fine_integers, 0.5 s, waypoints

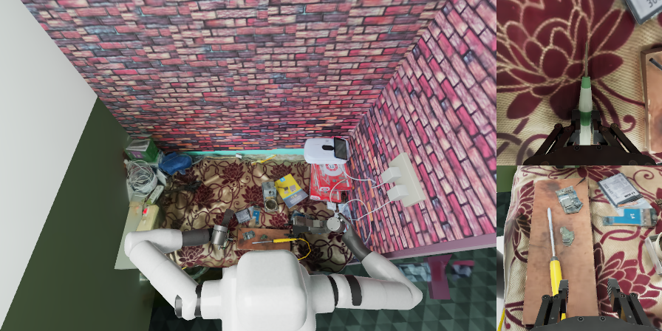R 262 -152 97, 10 77 -63, 99 -13 0, 43. L 255 166 10, 11 -2 -99, -30 -95 -1, 12. Camera 46 36 1285, 45 -1 -89, -6 -100 -2
26216,-15241,9697,-18219,-15931,-8633,4342,25471,16590,951,30933,-4698,1695,1160

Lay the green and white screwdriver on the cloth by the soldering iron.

26274,-15203,9718,-18223,-15929,-8635,4364,25271,16478,2931,30927,-4693,1682,0
